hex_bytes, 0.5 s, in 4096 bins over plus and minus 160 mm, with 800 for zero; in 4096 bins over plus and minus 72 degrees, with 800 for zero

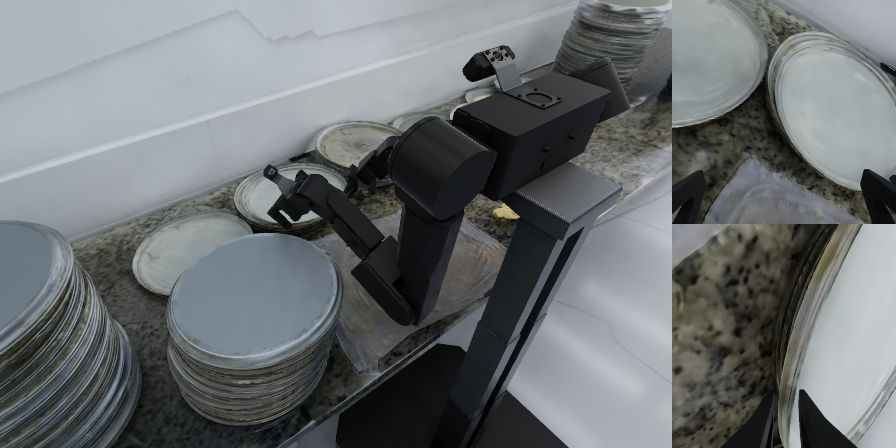R 33 821 1086, -59 80 9, -80 -59 12, 15. L -130 673 857, -46 65 60, 53 -35 78, 99. Camera 892, 0 66 75, 100 0 0

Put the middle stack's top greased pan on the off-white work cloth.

7FD81880A8008027FDFFF800800800800800800022
